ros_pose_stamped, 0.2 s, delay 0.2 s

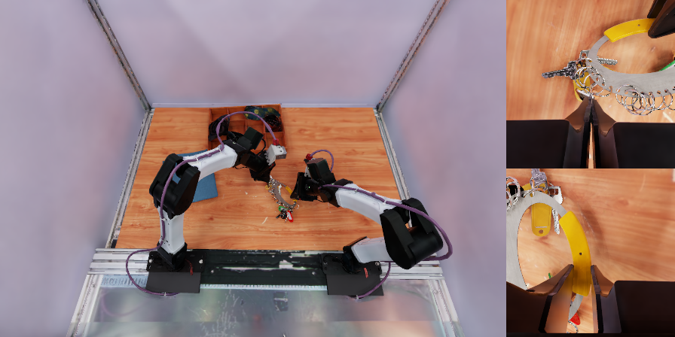R 247 -125 41, 45 41 -80, 10 -91 -41, 18. L 303 -20 70, 0 -69 -72, -95 -23 22, 2. Camera -167 19 944, 51 2 -86, 1 -100 -1
right_pose: {position: {x: 0.2469, y: -0.1254, z: 0.0405}, orientation: {x: -0.948, y: 0.001, z: -0.235, w: 0.217}}
right_gripper: {position: 0.0178}
left_pose: {position: {x: 0.3033, y: -0.0203, z: 0.0696}, orientation: {x: 0.753, y: -0.542, z: 0.219, w: 0.302}}
left_gripper: {position: 0.0020}

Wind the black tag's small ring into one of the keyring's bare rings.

right_pose: {position: {x: 0.2476, y: -0.1230, z: 0.0440}, orientation: {x: -0.944, y: 0.009, z: -0.233, w: 0.235}}
right_gripper: {position: 0.0000}
left_pose: {position: {x: 0.3060, y: -0.0232, z: 0.0807}, orientation: {x: 0.731, y: -0.507, z: 0.293, w: 0.351}}
left_gripper: {position: 0.0000}
